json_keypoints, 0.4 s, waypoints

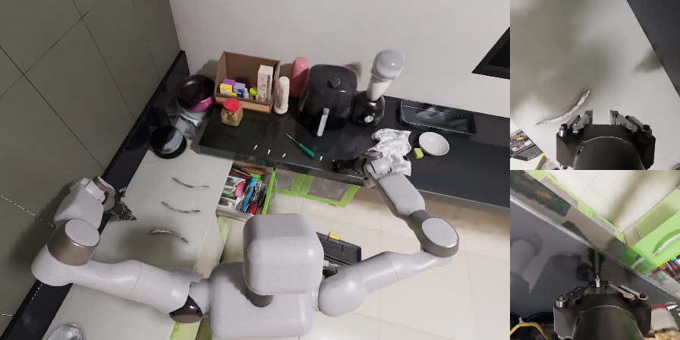R 616 -409 128, 60 26 -76, -40 92 -1, 6. L 357 511 142, 11 -14 -98, 78 62 0, 27. Camera -115 33 1268, 52 -4 -85, -4 -100 2
{"right": {"points": [544.3, -440.0, 218.2, 621.6, -420.7, 127.6, 611.2, -396.9, 127.4]}, "left": {"points": [343.7, 527.5, 260.1, 375.9, 525.7, 142.1, 338.7, 496.4, 141.9]}}

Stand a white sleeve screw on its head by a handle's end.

{"right": {"points": [541.2, -440.5, 228.6, 616.1, -417.4, 137.2, 608.2, -399.0, 137.5]}, "left": {"points": [343.5, 527.3, 260.0, 376.1, 525.9, 142.0, 338.0, 495.9, 141.8]}}
